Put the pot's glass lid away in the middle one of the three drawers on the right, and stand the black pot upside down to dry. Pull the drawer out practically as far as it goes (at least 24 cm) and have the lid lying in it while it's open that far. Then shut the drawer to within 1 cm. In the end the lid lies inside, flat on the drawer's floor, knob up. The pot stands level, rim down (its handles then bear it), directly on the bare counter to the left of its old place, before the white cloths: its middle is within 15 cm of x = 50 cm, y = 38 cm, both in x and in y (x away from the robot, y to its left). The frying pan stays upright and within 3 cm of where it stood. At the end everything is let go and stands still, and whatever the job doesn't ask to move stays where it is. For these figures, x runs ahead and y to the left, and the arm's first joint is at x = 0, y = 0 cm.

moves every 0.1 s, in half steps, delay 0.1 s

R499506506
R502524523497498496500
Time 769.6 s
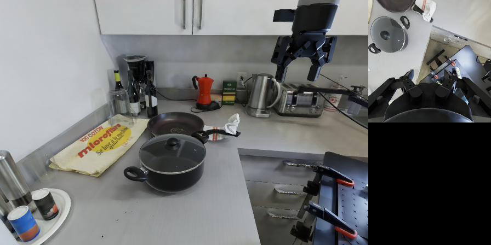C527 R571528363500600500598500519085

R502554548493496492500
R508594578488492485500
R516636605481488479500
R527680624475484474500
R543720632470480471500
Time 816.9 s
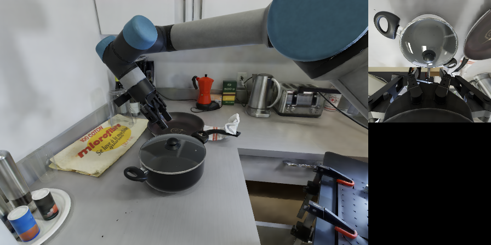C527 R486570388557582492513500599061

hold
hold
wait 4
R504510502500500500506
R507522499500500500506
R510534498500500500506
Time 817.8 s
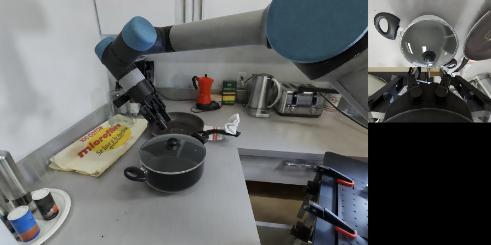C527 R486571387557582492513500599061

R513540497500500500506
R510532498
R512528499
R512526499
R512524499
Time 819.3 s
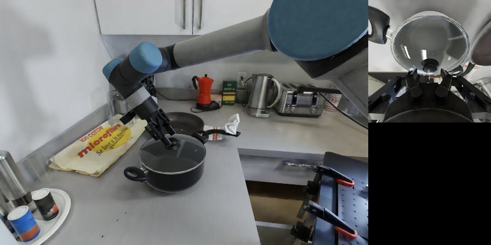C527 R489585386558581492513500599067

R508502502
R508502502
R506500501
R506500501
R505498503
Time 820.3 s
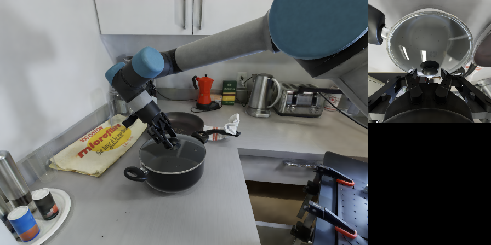C527 R490588386558581492513500599067

R506498501
R505498503
R504496502
R504494502501500503460
R504494502501500503460
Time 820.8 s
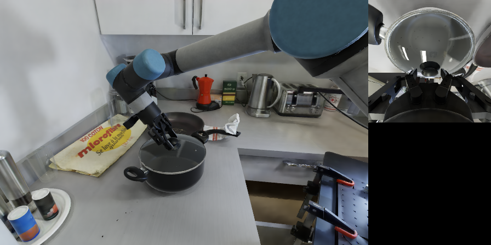C527 R491589386558581492513500599067

R504492502501500503460
R502492501
R502494501500500500460
R500496500500500500460
R500498500500500500460
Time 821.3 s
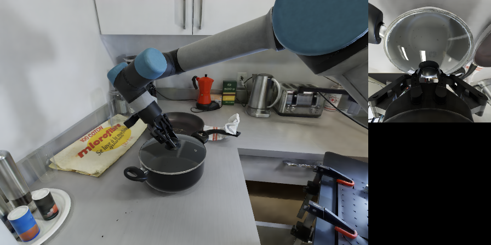C527 R491588386557582493513500599043

R500498500500500500460
R498498499500500500460
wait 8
R500490500
R500478500
R502468501
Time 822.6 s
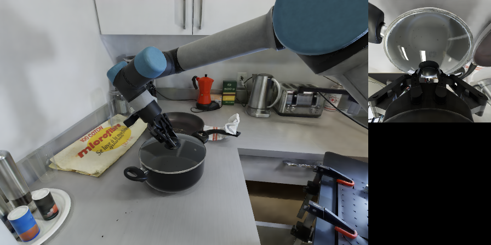C527 R491587386557582493513500599043

R500466500
R500460500
R500456500
R500450500
R500456500
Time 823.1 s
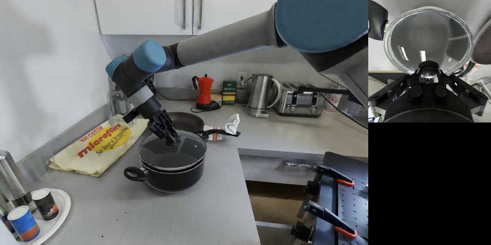C527 R491583386557582492513500599043

R499454502
R499452502
R499450502
R502456501
R502466501
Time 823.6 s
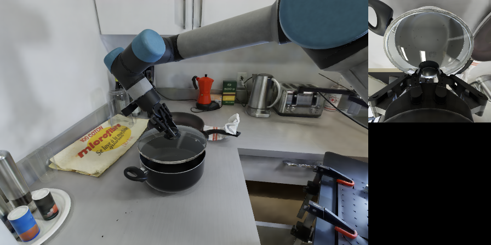C527 R491577386557582492513500599043

R502476501
R502484501
R500490500
R499492502
R499494502
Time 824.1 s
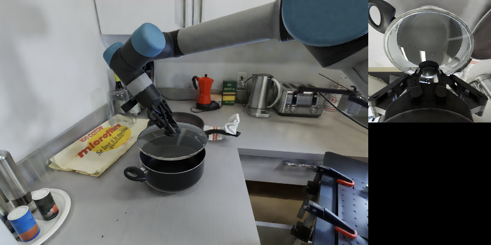C527 R491574386557582492513500599043

R499496502
hold
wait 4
R505500503498498499490
R521492508496496500490
R545482518492490503490
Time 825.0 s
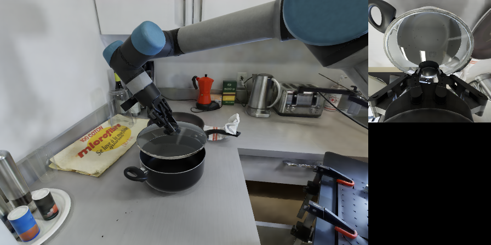C527 R491573386557582493513500599043

R574472526487484504490
R606462534480478508490
R637456536475472510490
R665452532472466511490
R691452525469462513490
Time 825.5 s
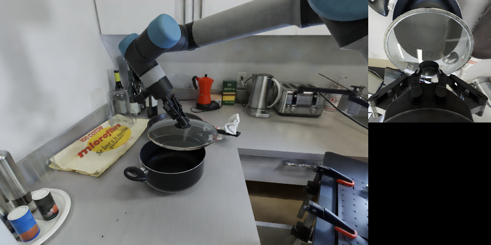C527 R503568390555583491504508600043

R711456513469458513490
R725464498466454514490
R734476480468454515490
R736488463467452517490
R731500447468454515490
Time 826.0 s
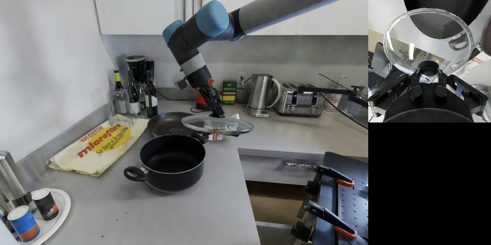C527 R534561392551585489481524595043

R719512436470454514490
R701522427473458513490
R678528424476460512490
R652532427479466510490
R620530436482472509490
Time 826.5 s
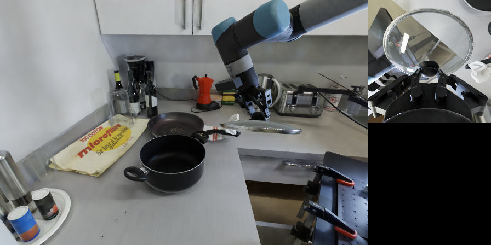C527 R566562384547587487458535584043

R588526451488480505490
R555520467492488503490
R532514481495492502490
R517508488
R510506494
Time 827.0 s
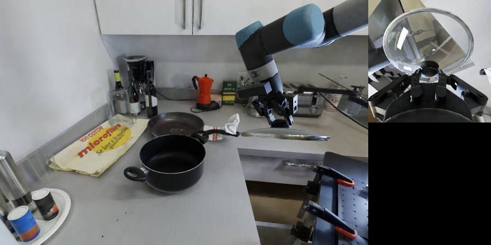C527 R578565377546588486448539577043

R505504496
R504504497
R501504498
hold
hold
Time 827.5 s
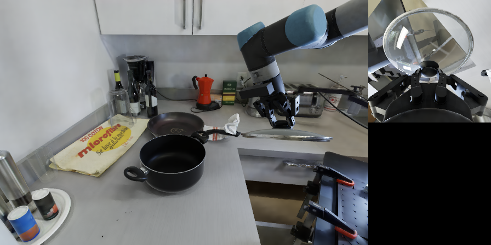C527 R579565376546588486448539576043

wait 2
R504508509
R507516517499498502490
R511524526499496502490
R513528531499494502490
R514530534497492501490
R513524527497494501490
R512524529497494501490
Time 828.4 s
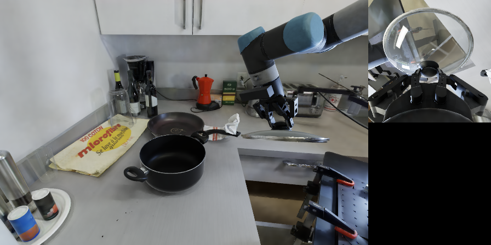C527 R581569380545588487446539574043

R512526529497494501490
R513528531496494503490
R515530532498492504490
R516532535498492504490
R512526529499494502490
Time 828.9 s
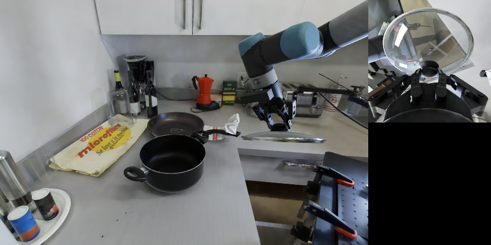C527 R583572384545589487443539572043

R512528529497492501490
R512528529496492503490
R512532529496492503490
R511534530496490503490
R513536531496490503490
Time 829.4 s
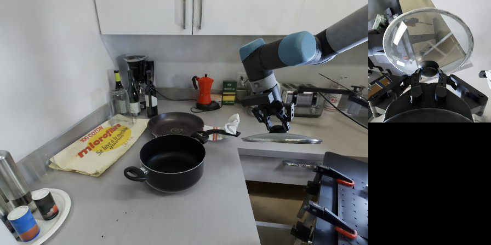C527 R584577389544589488439539569043

R510530525496492503490
R511532523496492503490
R511534522496492503490
R513536522496492503490
R515540523496490503490
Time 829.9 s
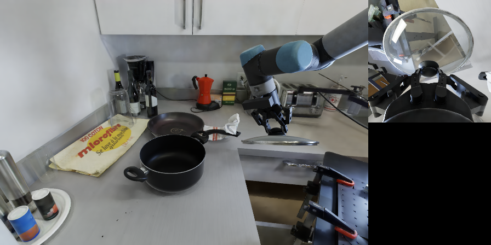C527 R586581393543590489436539566043

R515540523496490503490
R512534520496492503490
R512534517496492503490
R512536515497492501490
R514540516499492502490
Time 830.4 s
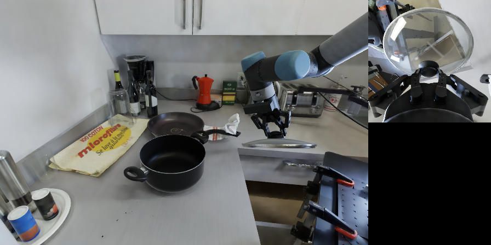C527 R588587396542590489432539562043

R516542517499492502490
R516544517499492502490
R513536514499494502490
R514538512499494502490
R512538511499492502490
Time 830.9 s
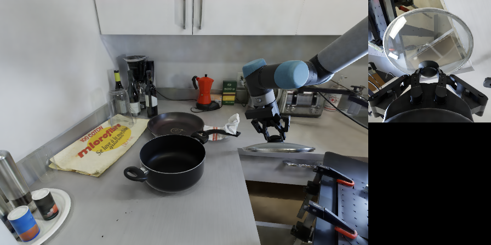C527 R590593398542590491429539559043

R514542512499492502490
R513544514499492502490
R513546514499492502490
R510538512499494502490
R511540510499494502490
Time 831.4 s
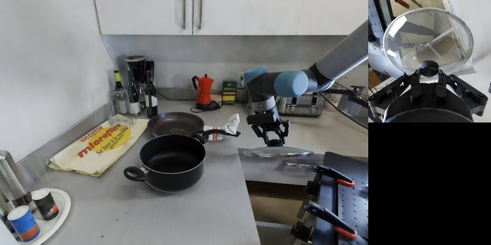C527 R592599400541591492427538556043

R511540510499494502490
R511544510501494503490
R511546510500492504490
R512548513500492504490
R509538509501494503490
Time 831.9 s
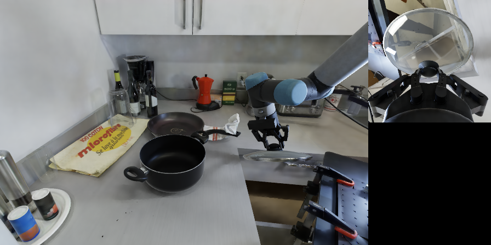C527 R593605402540591494424537554043

R509540509
R508540506499496502490
R508544506499496502490
R508548506501496503490
R508550506501494503490
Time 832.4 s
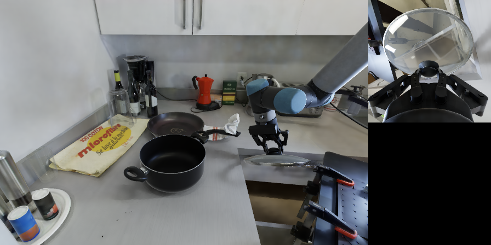C527 R595611403539592495423536552043

R506540505
R506540505
R507542504
R507544504
R507548504502498501490
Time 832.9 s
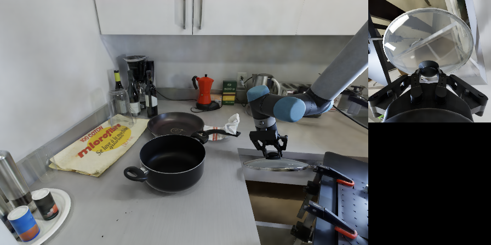C527 R596617404538592496421535550043

R507550504
R507542504
R507542504502498501490
R505542503
R505544503502496501490
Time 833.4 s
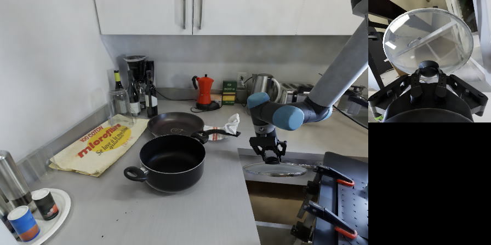C527 R597623405538592497420534550043

R505548503
R507550504
R506540501
R506542501
R506542501502498501490
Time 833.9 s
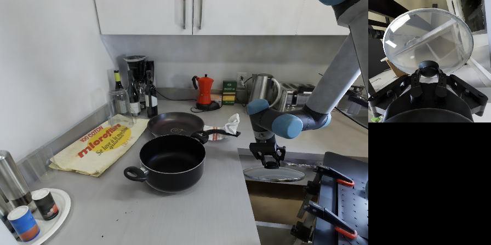C527 R597630405538593499420533549043

R506546501
R505548503
R505550503503498499490
R504540502
R505540503
